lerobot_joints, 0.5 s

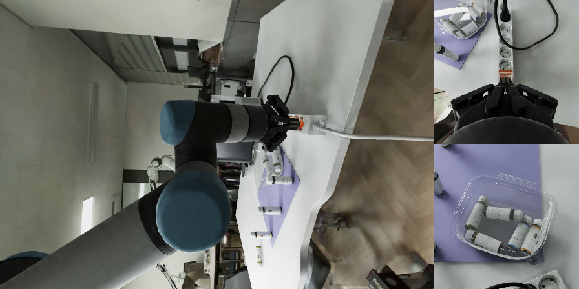R joints -244 -71 127 -149 -66 -82, 421 -320 65, 40 13 -91, 32 -95 0, 1. Camera -27 -500 283, 87 48 -9, -6 -8 -99
{"j1.pos": -243.9, "j2.pos": -71.1, "j3.pos": 126.8, "j4.pos": -149.2, "j5.pos": -65.5, "j6.pos": -81.9, "grip.pos": 2}

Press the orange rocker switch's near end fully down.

{"j1.pos": -243.8, "j2.pos": -70.2, "j3.pos": 126.9, "j4.pos": -149.9, "j5.pos": -65.6, "j6.pos": -82.0, "grip.pos": 0}
